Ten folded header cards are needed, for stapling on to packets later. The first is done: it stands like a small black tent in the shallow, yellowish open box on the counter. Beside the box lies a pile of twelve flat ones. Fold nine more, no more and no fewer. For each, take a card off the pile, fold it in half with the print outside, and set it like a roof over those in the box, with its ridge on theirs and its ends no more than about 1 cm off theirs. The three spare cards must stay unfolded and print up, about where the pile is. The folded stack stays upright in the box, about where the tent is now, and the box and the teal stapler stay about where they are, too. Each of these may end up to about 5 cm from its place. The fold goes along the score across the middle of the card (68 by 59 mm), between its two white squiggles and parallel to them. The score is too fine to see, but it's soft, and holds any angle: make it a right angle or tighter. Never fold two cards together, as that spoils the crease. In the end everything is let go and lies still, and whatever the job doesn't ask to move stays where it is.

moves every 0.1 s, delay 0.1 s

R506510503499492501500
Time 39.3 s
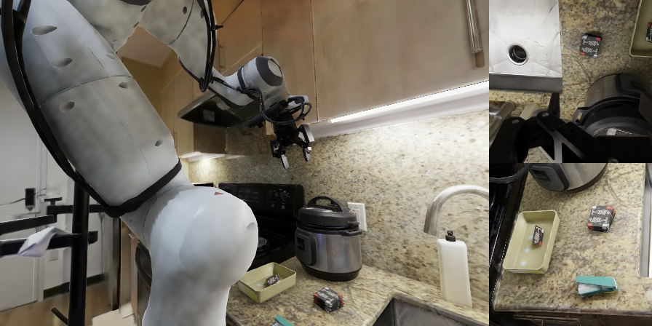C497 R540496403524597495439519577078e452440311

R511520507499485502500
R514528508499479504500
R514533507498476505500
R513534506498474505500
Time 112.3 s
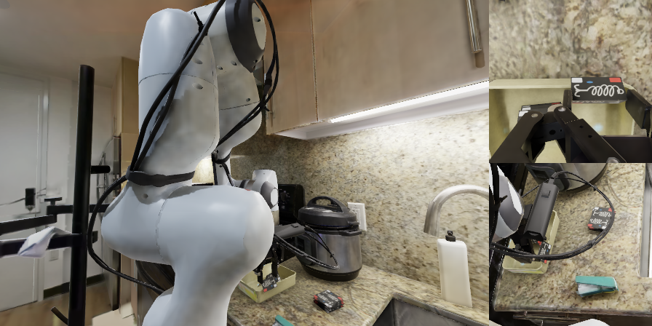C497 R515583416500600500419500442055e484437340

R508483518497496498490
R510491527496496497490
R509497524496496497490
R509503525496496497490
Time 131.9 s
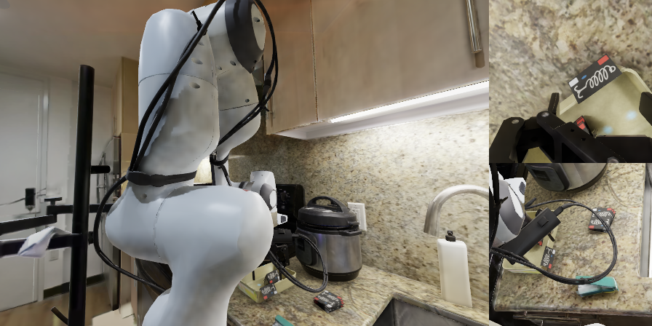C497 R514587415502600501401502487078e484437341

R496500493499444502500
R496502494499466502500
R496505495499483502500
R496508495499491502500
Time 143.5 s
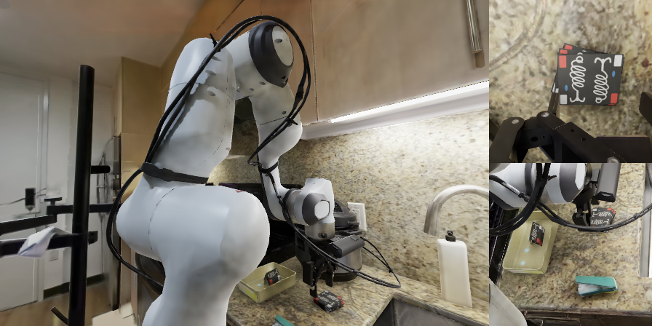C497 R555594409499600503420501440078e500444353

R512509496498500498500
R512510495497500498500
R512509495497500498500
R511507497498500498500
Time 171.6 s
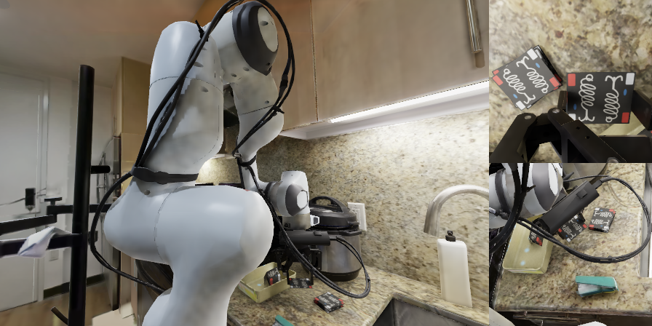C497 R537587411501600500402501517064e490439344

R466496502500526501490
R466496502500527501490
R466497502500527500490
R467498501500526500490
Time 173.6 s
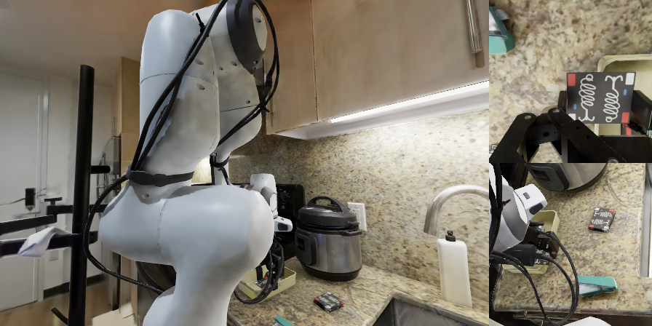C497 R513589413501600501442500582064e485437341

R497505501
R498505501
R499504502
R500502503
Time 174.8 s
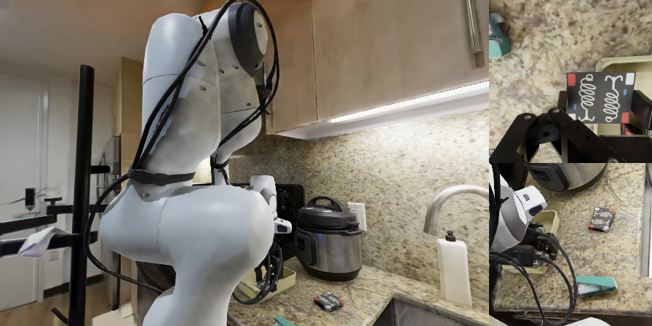C497 R513590413500600500443500582064e485438343

R500500499500499500510
R500500499500499500510
hold
R501495500
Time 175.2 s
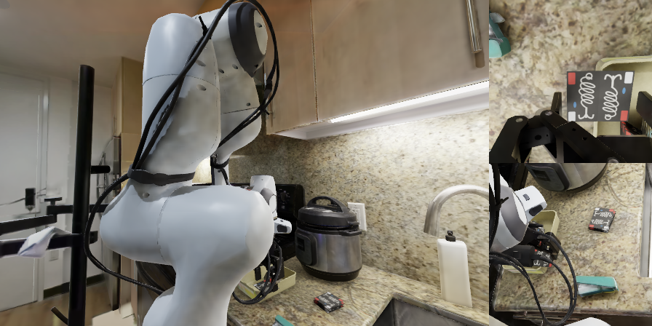C497 R513590413500600500443500582073e485438343

R502490502501498500500
R502489502
R501489501
R500492499500500500472
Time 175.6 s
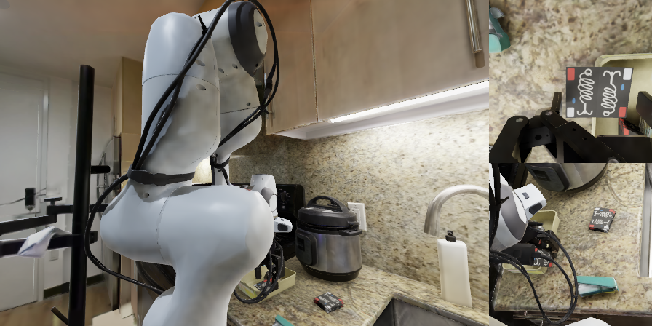C497 R513589414500600501442499581073e485438343

R499495498499500500472
R499498497499500500474
R499500497499500500483
R501506499499500500491
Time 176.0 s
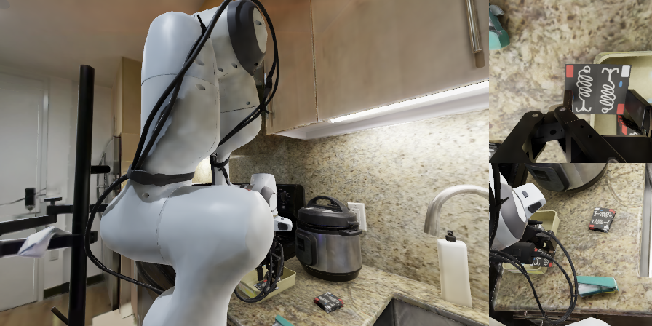C497 R513589414500600501441499581046e485438343

R502511501
R503517502
R504521503
R501522501
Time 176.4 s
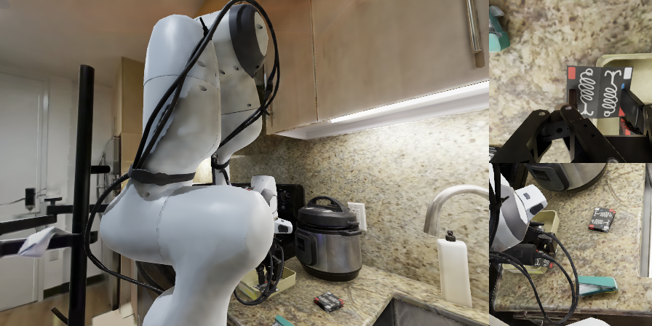C497 R514592414500600500442500581045e486439345

R499521499
R498515499500500500491
R498509499500500500491
R499505500501500500493
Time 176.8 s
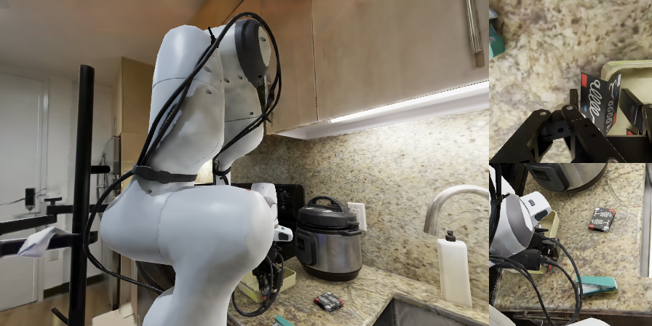C497 R513597413500600499442501581036e487440350

hold
hold
R500500500
R500500500500500500522
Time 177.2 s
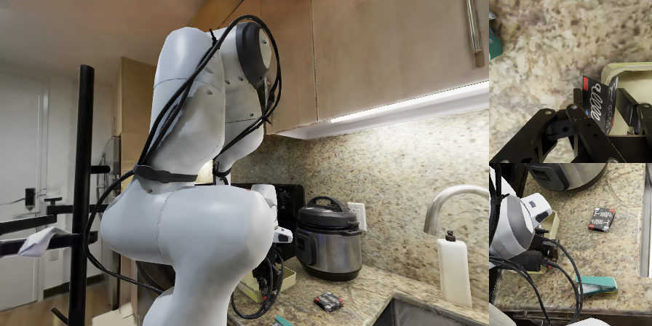C497 R513597413500600500442500581037e488440351

R500500499500500500522
R500500499500500500521
R500500499500500500512
R499493499
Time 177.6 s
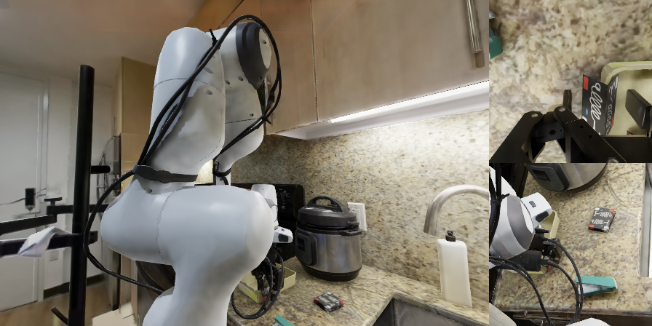C497 R513597413500600500442500581060e488440350

R499486499
R499470499500500500519
R499455498500500500519
R498459497500478500517
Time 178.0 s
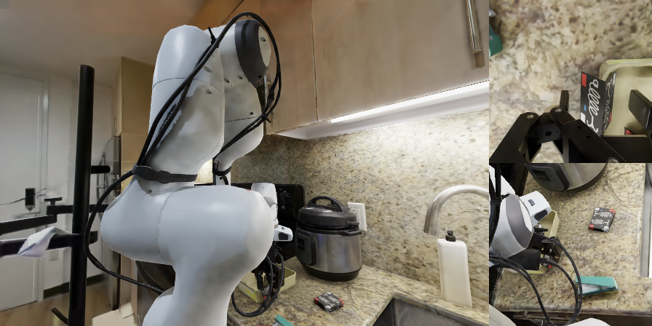C497 R513594414500600500442499581069e487439347

R499468496500455500509
R499482493499438499500
R498492491498430499500
R498496492498426499500
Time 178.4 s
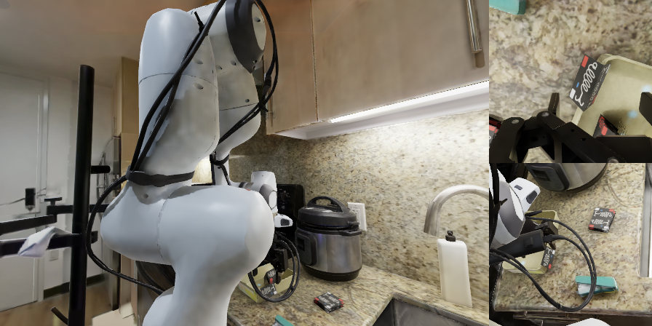C497 R513587415500600502409499541078e484437340

R499496493498425499500
R499496494498424499500
R499495495498424499500
R499498495498446500500
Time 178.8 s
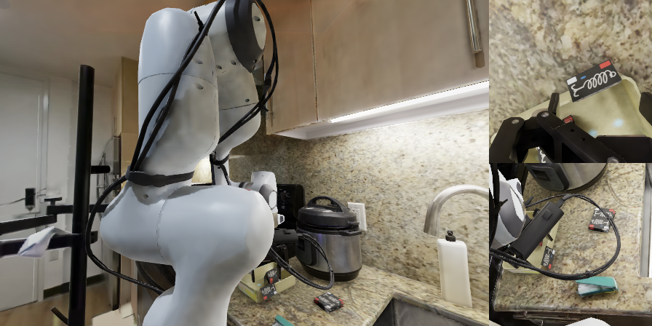C497 R513587414500600501406500466078e484437340

R500501496499469500500
R500504496499486500500
R500507497499493500500
R500509498499497500500
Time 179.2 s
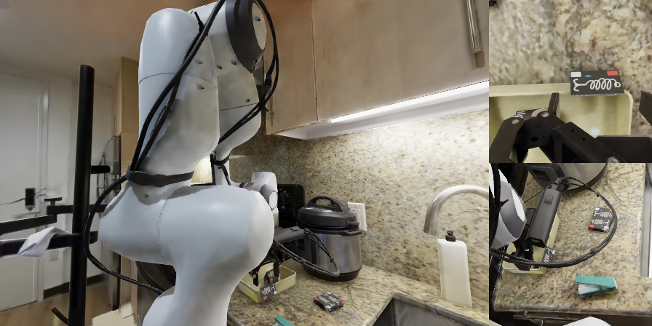C497 R513588413499600501418500443078e485437341

R501508500
R501506501
R500503501
R500501502
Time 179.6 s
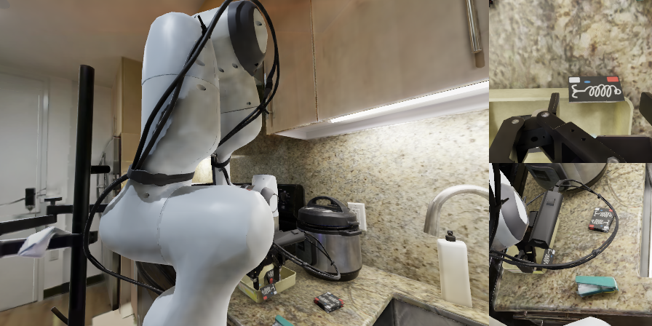C497 R513590413499600500419499442078e485438343

R500499503
R500499503
R500499502
hold
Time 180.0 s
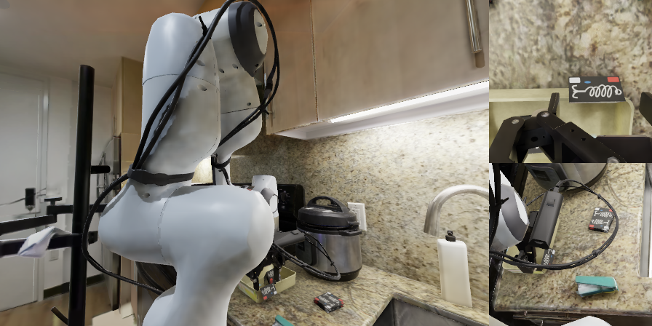C497 R513590413499600500419500442078e485438343

hold
hold
R501499501500500500474
R500499501500500500474
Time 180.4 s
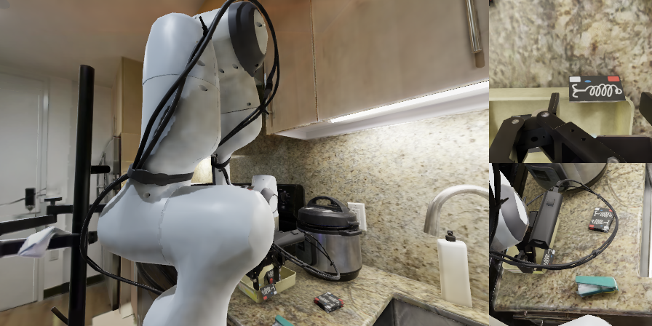C497 R513590413499600500419500442072e485438343

R500500501500500500476
R500500500500500500485
R500500500500500500493
hold
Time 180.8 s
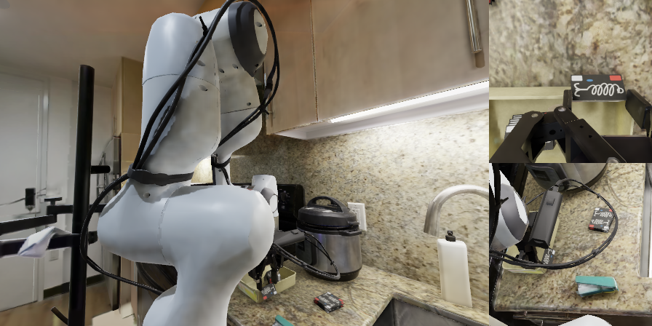C497 R514590413499600500419500442055e485438343

R502491501
R504481502
R506472503
R507465502
R506463500499499500490
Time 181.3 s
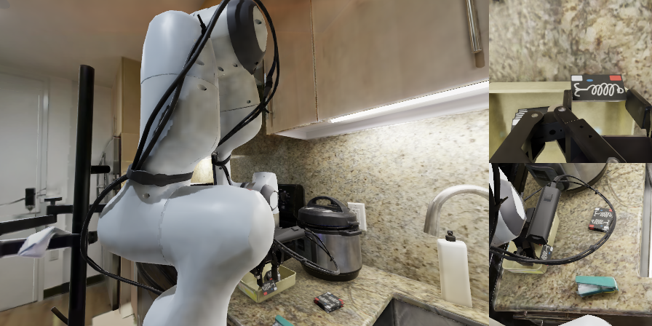C497 R514585416499600501418500442055e484437340

R505464497499497499490
R506471504499496499490
R509477513498495499490
R511486522498495499490
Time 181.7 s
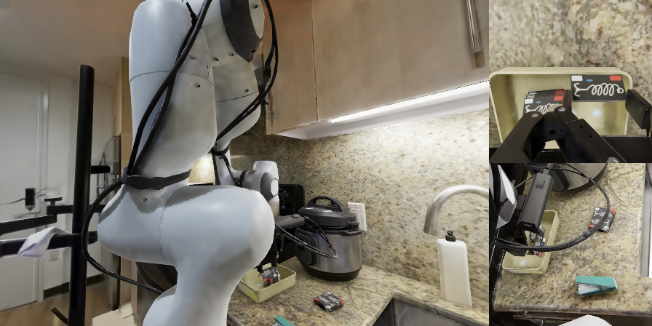C497 R515577419498600502420500440055e483436335

R512494529498495499490
R509500523497496499490
R507505522497497499490
R505506521497497500490
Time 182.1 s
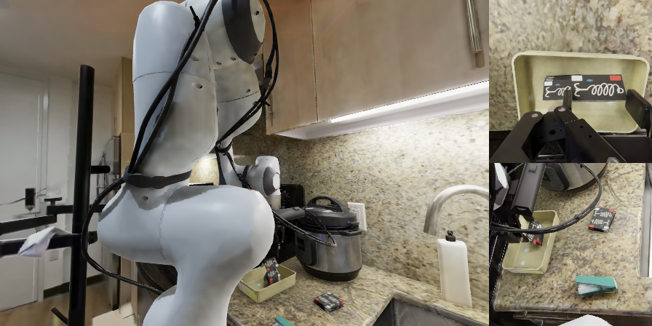C497 R518574426499600503422501438055e484437338

R505505520497497500490
R504503518497497500490
R503503515497498501490
R502502513497498501490
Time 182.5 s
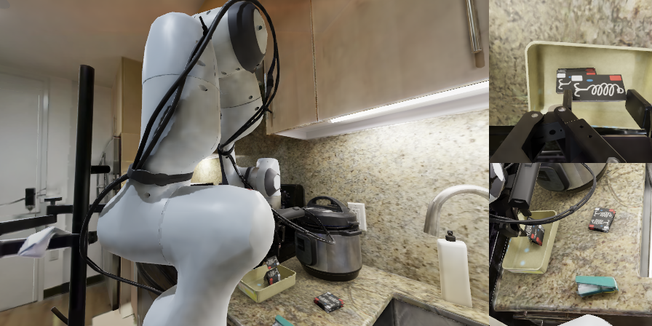C497 R519575431500600502423501436055e485438343

R502502511498498501490
R501502510
R501502510
R500501509
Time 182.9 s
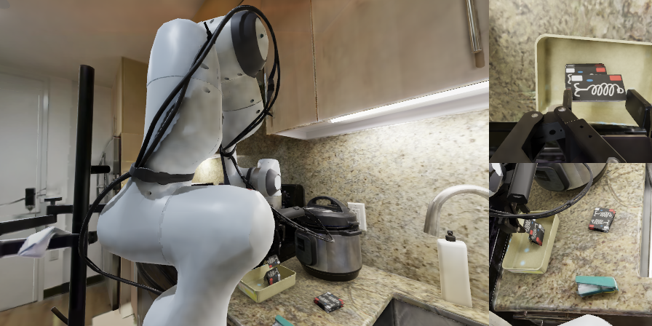C497 R521576435500600502424501435055e486439346

R500501506
R499501503
R498500501
R498500500
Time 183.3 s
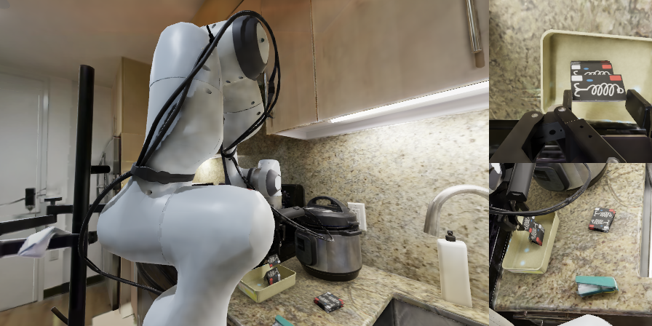C497 R521576436500600502424501435055e486439348

R498499500
hold
hold
hold
